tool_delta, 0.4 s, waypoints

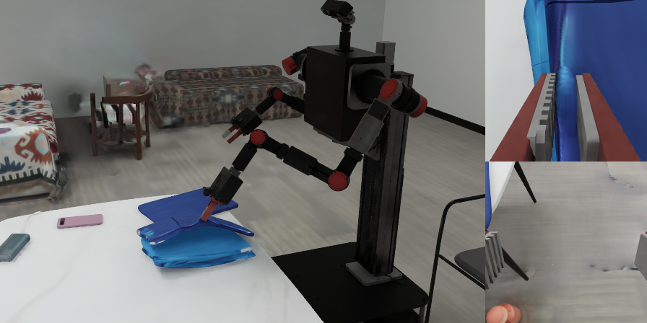R -66 716 2266, -75 61 -25, -32 -1 95, 70. L -117 731 1511, -56 79 -26, -20 18 96, 10. Camera 888, 0 34 94, 100 0 0

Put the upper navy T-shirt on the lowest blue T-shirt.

R500500500500500500500 L450474565484501487490
